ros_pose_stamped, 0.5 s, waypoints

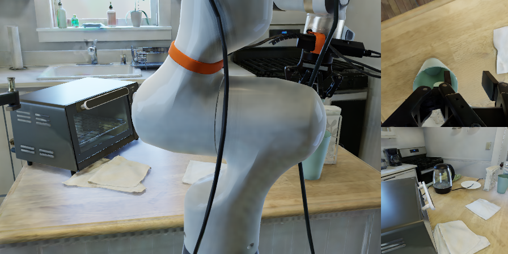R 476 -202 214, -2 12 -99, 11 99 12, 44. Camera -501 -3 468, 95 9 -31, 10 -100 0
pose: {position: {x: 0.4758, y: -0.2017, z: 0.2141}, orientation: {x: -0.053, y: -0.997, z: -0.061, w: 0.012}}
gripper: {position: 0.0438}

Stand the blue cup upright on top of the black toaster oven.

pose: {position: {x: 0.5194, y: -0.2865, z: 0.1804}, orientation: {x: -0.041, y: -0.997, z: -0.064, w: -0.002}}
gripper: {position: 0.0440}
